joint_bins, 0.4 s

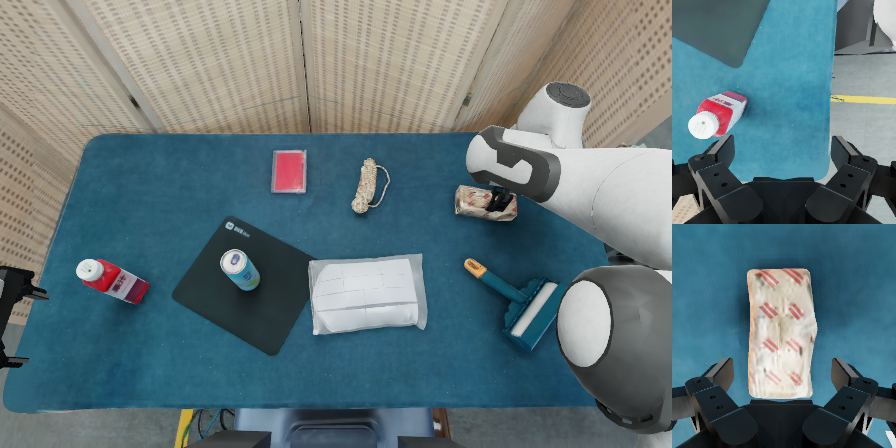R joints -9 33 0 -104 0 138 44, 640 -361 82, 0 -1 -100, -99 14 0, 85. L joints 18 -40 19 -154 13 115 71, 269 460 298, 0 0 -100, -100 -1 0, 85. Camera 209 5 860, 40 1 -92, 3 -100 0

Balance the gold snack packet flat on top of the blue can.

130 128 126 128 130 128 126 255 128 128 128 128 128 128 128 255
